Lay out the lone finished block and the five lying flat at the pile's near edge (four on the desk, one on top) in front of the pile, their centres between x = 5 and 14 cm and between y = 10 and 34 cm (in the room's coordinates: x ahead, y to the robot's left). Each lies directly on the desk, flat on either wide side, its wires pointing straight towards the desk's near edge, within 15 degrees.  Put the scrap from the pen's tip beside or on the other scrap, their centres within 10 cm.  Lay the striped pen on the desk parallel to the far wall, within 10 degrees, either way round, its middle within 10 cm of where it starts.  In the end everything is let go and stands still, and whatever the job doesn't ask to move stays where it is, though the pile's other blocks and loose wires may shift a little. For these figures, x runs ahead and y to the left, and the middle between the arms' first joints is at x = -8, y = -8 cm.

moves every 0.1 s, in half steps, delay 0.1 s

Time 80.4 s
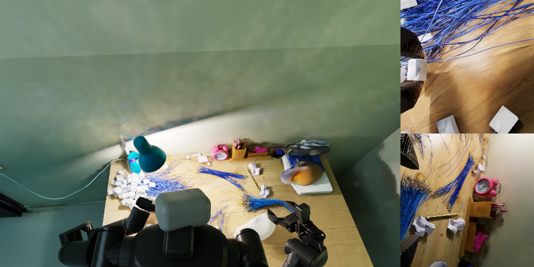C556 R598794347466558574592503540093e566775237 L437838352489597522464517408032e380767289

L499498492500516500490
L495498484500532500490
L488496479500540503490
L488496479500540503490
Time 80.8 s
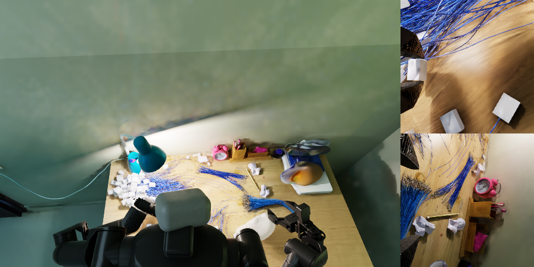C556 R598794347466558574592503540093e566775237 L437838350493597524447517417032e375762288

L491498478500538503490
L490500477499538504490
L491500476499540504490
L491498478500540503490
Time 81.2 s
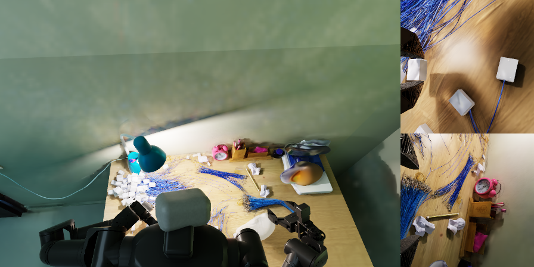C556 R598794347466558574592503540093e566775237 L436838345498597525426516435032e367751287

L490498480500538503490
L488498479502538504490
L490498480503540502490
L490498480502540501490
